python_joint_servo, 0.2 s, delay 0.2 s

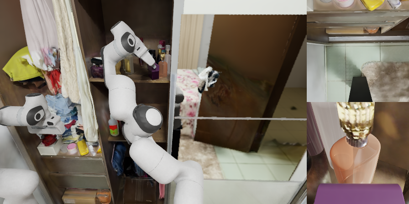R joints -103 -50 72 -55 22 75 99, 550 -202 682, 27 -58 -77, -90 -43 0, 77. L joints 0 -38 1 -159 1 120 46, 325 391 301, -2 0 -100, -1 -100 0, 78. Camera -440 -254 1005, 86 3 -51, 4 -100 0
right.servo_j([-1.791, -0.867, 1.263, -0.962, 0.388, 1.305, 1.734])
right.gripper.move(0.077)
left.servo_j([0.006, -0.670, 0.013, -2.781, 0.014, 2.094, 0.805])
left.gripper.move(0.078)

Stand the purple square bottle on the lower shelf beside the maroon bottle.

right.servo_j([-1.751, -0.885, 1.244, -1.051, 0.384, 1.357, 1.726])
right.gripper.move(0.038)
